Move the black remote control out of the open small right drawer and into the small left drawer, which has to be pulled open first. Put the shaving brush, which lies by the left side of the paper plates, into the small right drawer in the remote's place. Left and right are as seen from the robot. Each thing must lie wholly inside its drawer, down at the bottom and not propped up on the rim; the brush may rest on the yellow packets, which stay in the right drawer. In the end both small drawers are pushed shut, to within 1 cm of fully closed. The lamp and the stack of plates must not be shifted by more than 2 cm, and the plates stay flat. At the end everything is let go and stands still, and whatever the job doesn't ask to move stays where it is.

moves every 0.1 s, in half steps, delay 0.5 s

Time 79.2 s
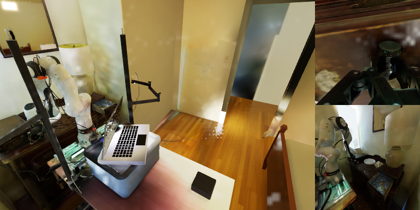C528 R244713502476596515435495424035e312557498

R533446573507494487490
R532452565505492487490
R531456564505492485490
R528454574504494484490
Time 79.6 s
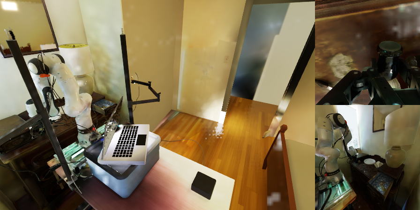C528 R244707512478597514434496425035e318554500

R524460559503494486490
R522458565503494488490
R525458569501494488490
R527456578499494487490
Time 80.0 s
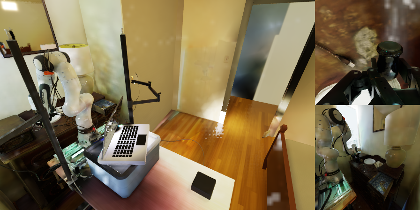C528 R246699526483597516435501424035e327550502

R525462563501494488490
R529462564498492489490
R534462567496492489490
R540460577494492488490
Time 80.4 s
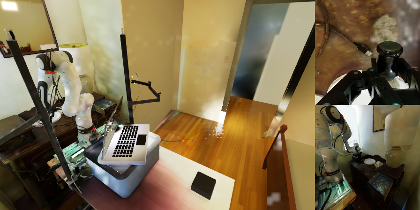C528 R248695537487598516436504423035e330549503

R535464563496494491490
R537464562494494492490
R541466563492492492490
R548464570490492491490
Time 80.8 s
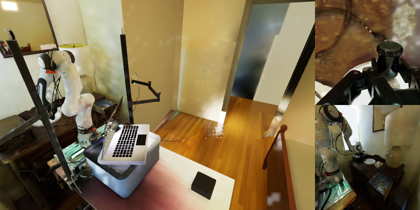C528 R250691547489598515438505422035e333549504

R541468556492494492490
R542468557491494494490
R547468556491492494490
R553466563489492495490
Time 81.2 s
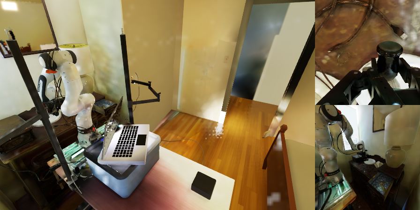C528 R253688557491599513439505421035e335548505

R544470549491492496490
R551468548491494496490
R555470547491494496490
R562468553488492497490
